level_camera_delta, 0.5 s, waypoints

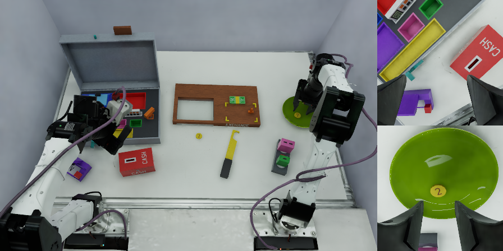R 454 928 596, 6 99 16, 93 0 -36, 44. L -253 806 416, 28 81 52, 77 14 -62, 88. Camera 976, 0 87 49, 100 0 0

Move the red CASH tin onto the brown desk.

R500500500500500500499 L542541470493560489501
